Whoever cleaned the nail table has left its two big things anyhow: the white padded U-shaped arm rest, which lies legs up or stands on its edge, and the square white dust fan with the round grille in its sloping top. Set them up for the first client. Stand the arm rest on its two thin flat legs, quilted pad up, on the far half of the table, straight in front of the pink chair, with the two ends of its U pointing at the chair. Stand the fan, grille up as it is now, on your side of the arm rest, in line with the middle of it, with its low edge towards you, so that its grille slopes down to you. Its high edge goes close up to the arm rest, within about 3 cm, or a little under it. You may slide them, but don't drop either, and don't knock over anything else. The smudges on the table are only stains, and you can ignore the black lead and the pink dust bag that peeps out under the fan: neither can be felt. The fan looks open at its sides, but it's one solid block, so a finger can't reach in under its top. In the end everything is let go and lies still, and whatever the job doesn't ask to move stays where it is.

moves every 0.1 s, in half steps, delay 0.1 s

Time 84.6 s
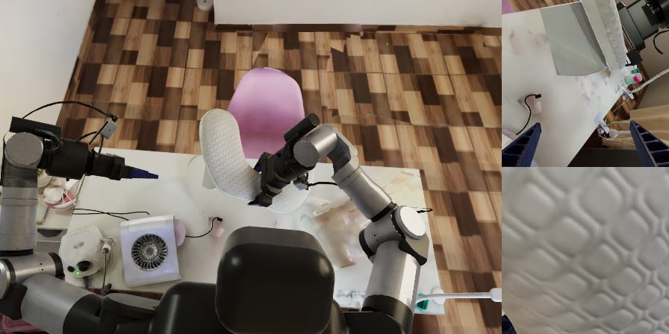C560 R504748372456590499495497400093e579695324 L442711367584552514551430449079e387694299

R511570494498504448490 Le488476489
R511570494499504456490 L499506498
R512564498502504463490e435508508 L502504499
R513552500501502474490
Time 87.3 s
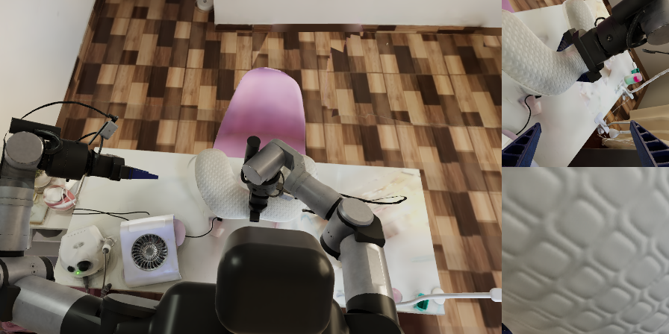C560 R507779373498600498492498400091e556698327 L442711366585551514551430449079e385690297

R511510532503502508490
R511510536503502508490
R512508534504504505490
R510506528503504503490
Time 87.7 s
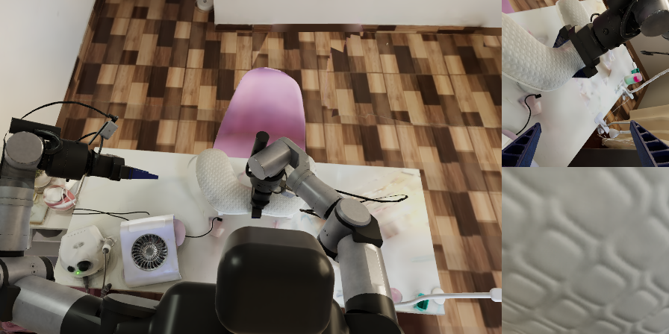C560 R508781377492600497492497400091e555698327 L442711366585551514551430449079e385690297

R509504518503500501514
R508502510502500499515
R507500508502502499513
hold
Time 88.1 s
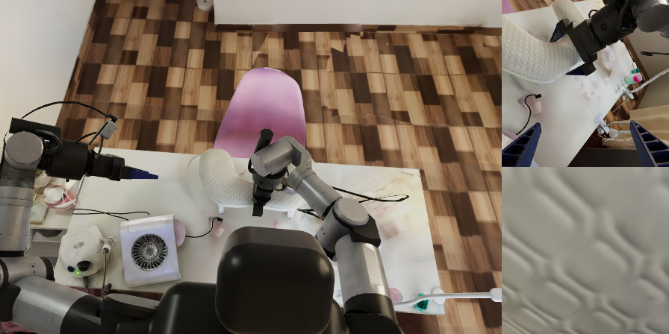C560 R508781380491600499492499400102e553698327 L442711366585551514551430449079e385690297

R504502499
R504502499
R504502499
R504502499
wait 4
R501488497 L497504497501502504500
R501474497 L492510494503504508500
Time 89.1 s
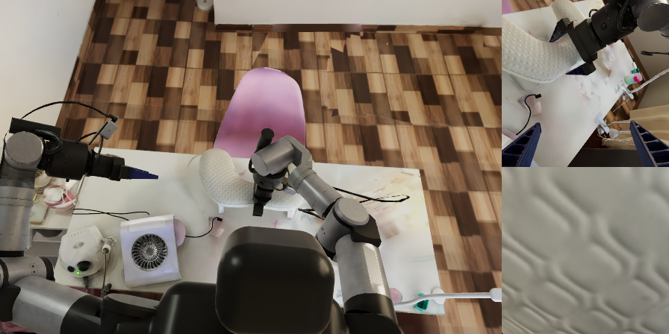C560 R509781380491600499491498400103e554697327 L442711366584552514551431449079e385690297

R500450500 L483520487503510514500
R500430500 L478526480504514518500
R508412497 L468532475508516523500e491470493
R518404496501498504500 L460538470509520526500e489464487
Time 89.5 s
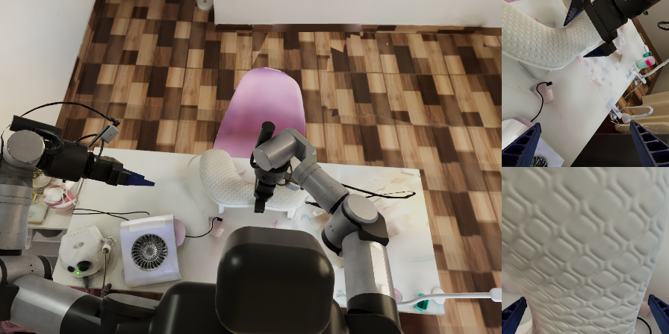C560 R510770379491600498490497401104e559694328 L438715363580560510554438442079e384688297

R538406493502498506500 L449546465510524533500
R554410489503498508500 L444548461509526537500
R576422481503498509500 L438548458510530539500
R590432479501498510500 L435552455513532542500e487450469
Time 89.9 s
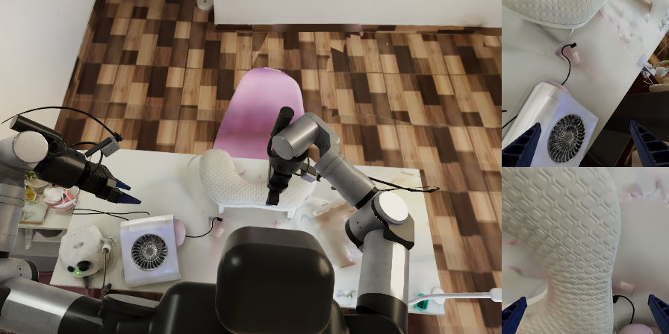C560 R520752377487599499491498400104e573688327 L427724356564577503555457428079e382681293

R604446476501500510500 L436558453513532542500e485444457
R608452474502500512500 L440564451511532543500
R615466472502500512500 L447570453513532542500
R618472473502498512500 L454570455512532540500
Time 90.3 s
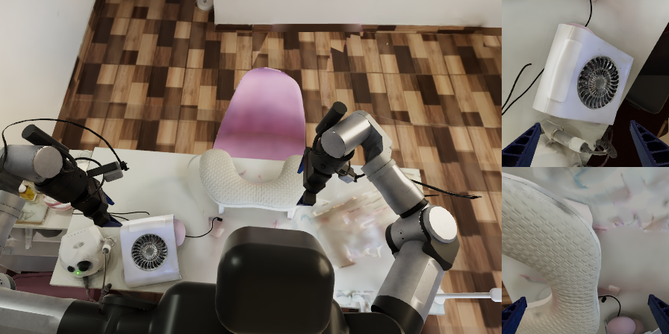C560 R541741372479598499491498400104e593685319 L414736348538593499546481413079e380673286

R606480475502500512500 L463564456510528535500
R590484479501502510500 L470554464510524528500
R561490487500500506500e537478466 L481538475507516521500
R544492493499500504500e524476477 L488526483505510513500
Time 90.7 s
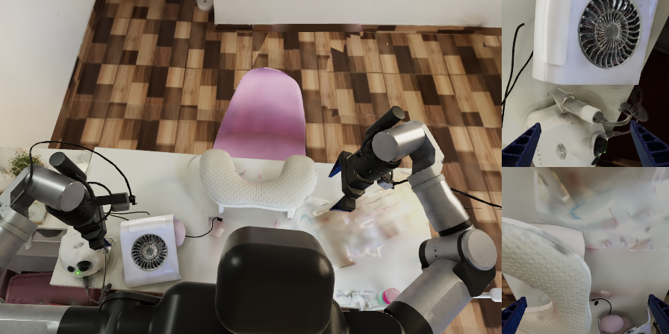C560 R561737367472596500492497400104e607683308 L406749340515599502531497405079e378674279

R523496498 L494510494503506508500
R507498502
hold
hold
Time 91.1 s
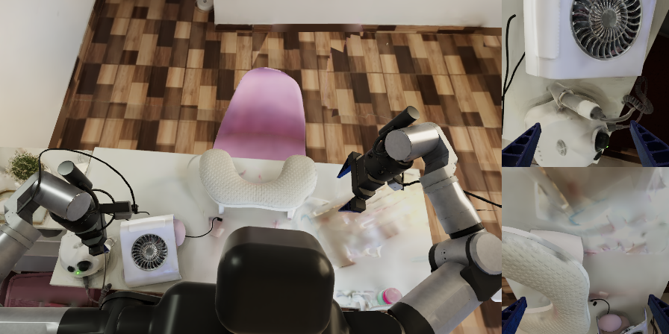C560 R566736366471596500492497400104e610680306 L405751338510599502528500404079e378675276

hold
L499516504511504502500
L499534504523508505500
L504558499534514505500
L504570501541516509500
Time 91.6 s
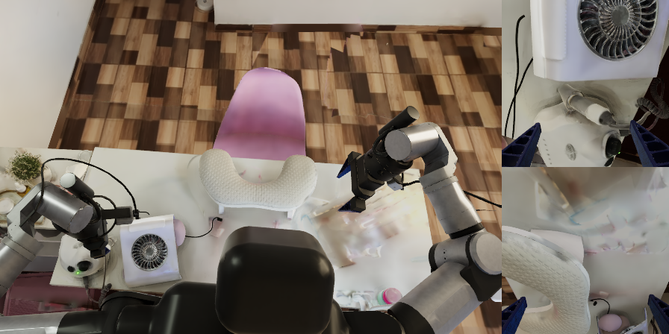C560 R566736366470596500492497400104e609680306 L404756340507599515523513404079e378681271

L508574493527512505500
L509570490513508502500
L503564497506502500500e502506493
L504562494e499498509
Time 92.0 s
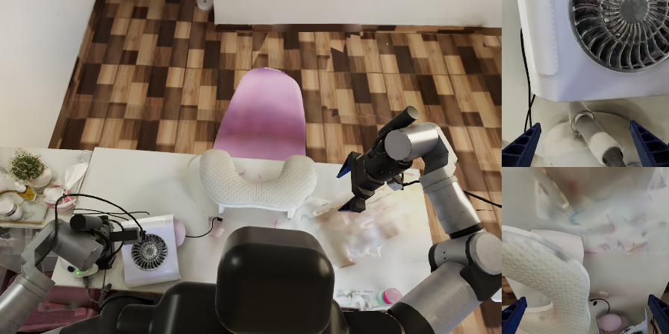C560 R566737366470596500492497400104e609680306 L405770341505594533516531406079e380692258

L502550495
L508540497
L518524502
L525512504500502500500e498502520
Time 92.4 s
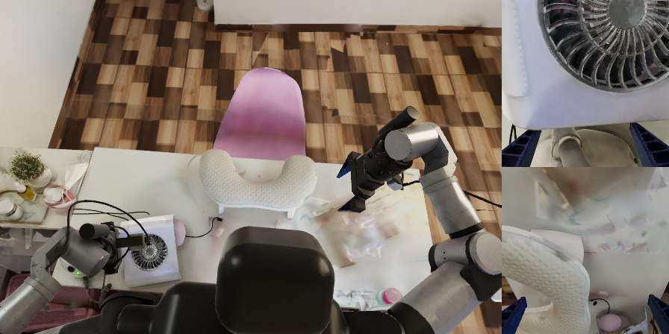C560 R566737366470595500492497400104e609680306 L406779340505594533516531406079e380693260

L536504506e497502529
L550502510500506500500
L565500511499508498500
L574500512499508498500
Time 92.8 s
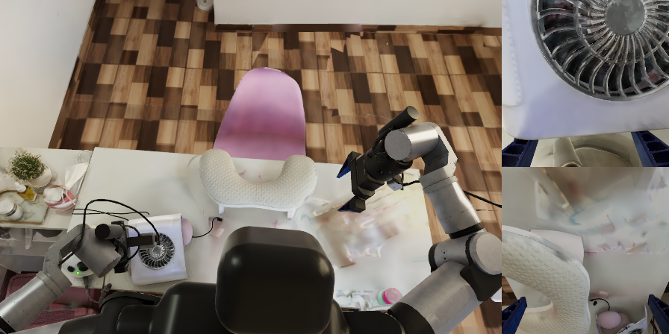C560 R566737366470595500492497400104e609680306 L414780342505594532514531406079e381696265

L581500514499508498500
L584498515500508500500
L588498513500508500500
L589498511499508498500
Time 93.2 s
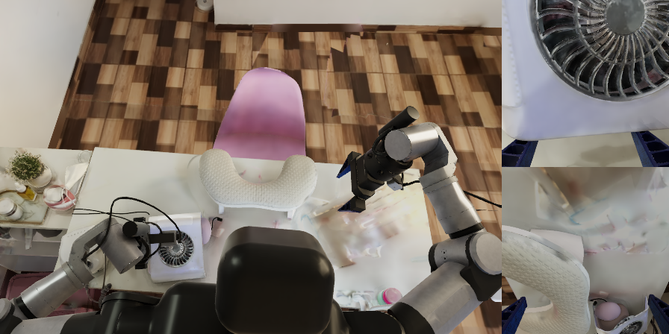C560 R566737366470595500492497400104e609680306 L429780344506595532509531405079e384705274

L586500510499508498500
L584500510502508499500
L588498509501508497500
L587498507499510498500
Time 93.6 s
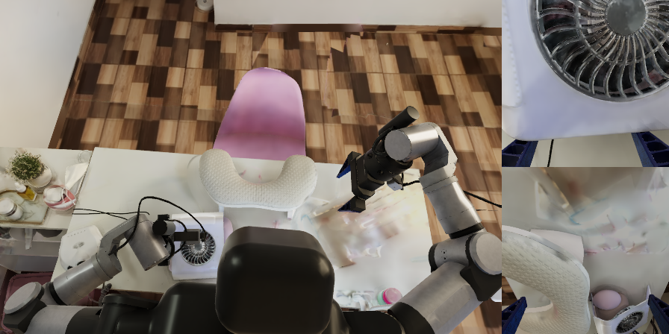C560 R566737366470595500492497400104e609680306 L446780347508594532505531405079e392716284

L583500507500508500500
L583500507500508500500
L582500503499508498500
L576500505500506500500
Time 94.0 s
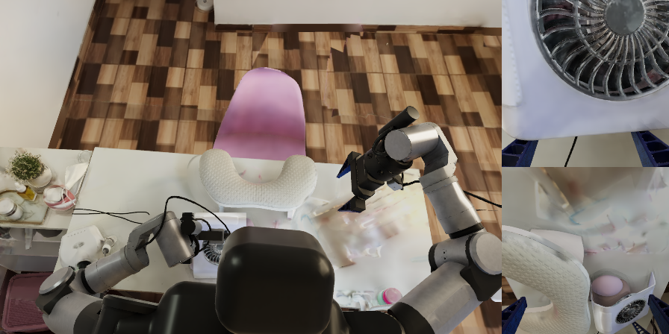C560 R566737366470595500492497400104e609680306 L463780348511594531500531405079e403723294

L569502503498506501500e544504552
L568500501500508500500e540496554
L556500501500506500500
L548500498500504500500
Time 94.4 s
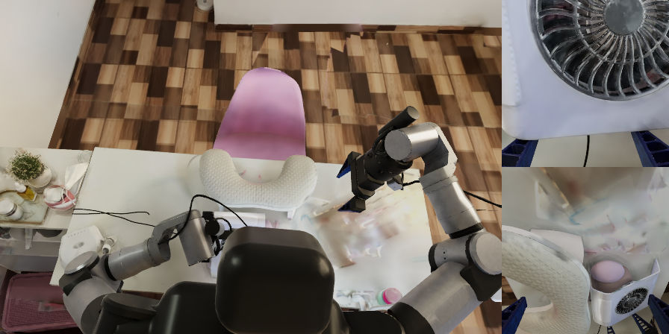C560 R566737366470595500492497400104e609680306 L477780349512594531496531405079e412725303

L538502499500504500500
L538502499e522488532
L528500501e514482533
L522498501501504502500
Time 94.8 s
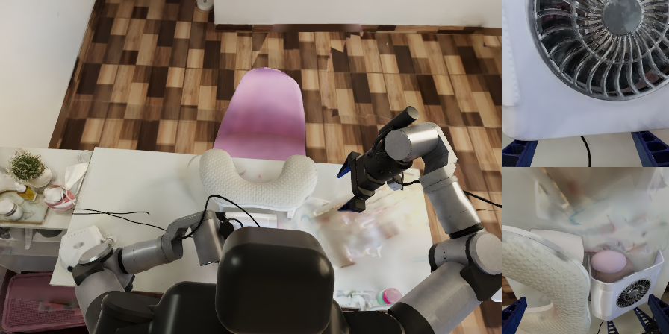C560 R566737366470595500492497400104e609680306 L484780349513594530494531405079e418726308

L511502500
L506502498
hold
hold
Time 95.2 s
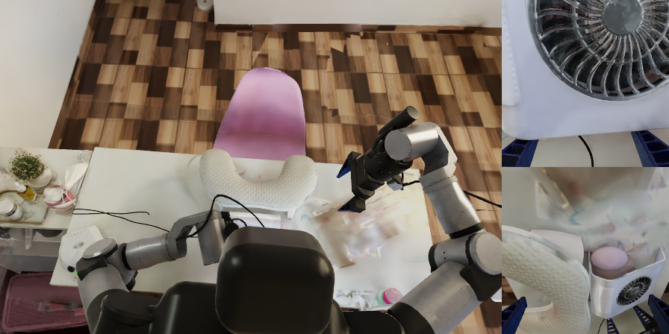C560 R566737366470595500492497400104e609680306 L486780349513594530493531405079e419724310

hold
L494498500
L485494501
L469474503
L463456505e457456517
L458436508e454440527
L460422514
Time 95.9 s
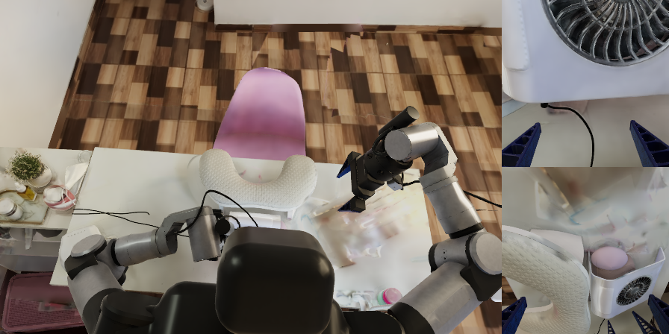C560 R566737366470595500492497400104e609680306 L480774349513595529493530405079e413719312

L457410515
L455404518e457420522
L464420517e459416521
L474438518
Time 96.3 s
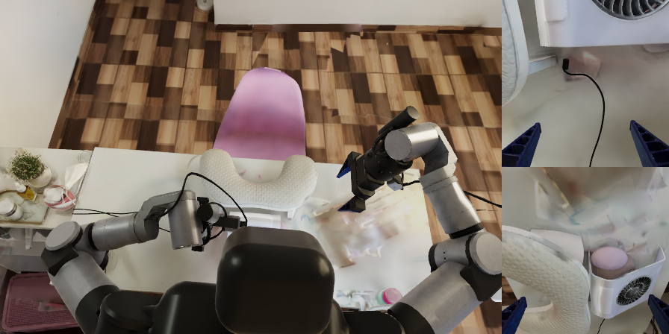C560 R566737366470595500492497400104e609680306 L472757351512595529493530405079e406706316

L488468508
L496488506e492484501
hold
hold
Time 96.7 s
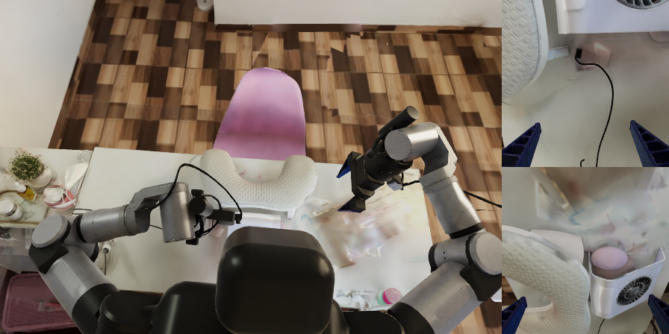C560 R566737366470595500492497400104e609680306 L469751352513594530493531405079e403699317

hold
hold
hold
hold
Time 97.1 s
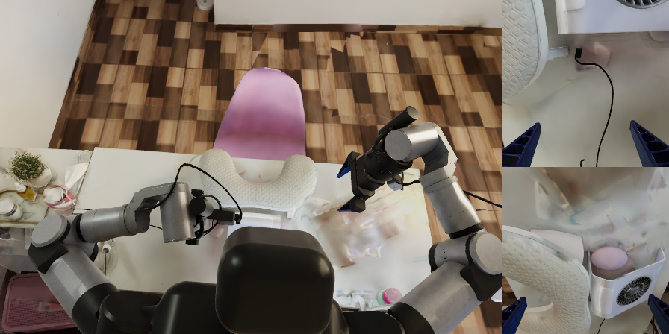C560 R566737366470595500492497400104e609680306 L469751352513594530493531405079e403699317

hold
hold
hold
hold
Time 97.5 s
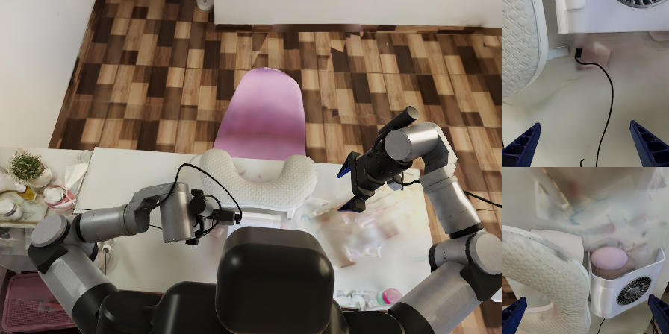C560 R566737366470595500492497400104e609680306 L469751352513594530493531405079e402699317

hold
hold
hold
hold
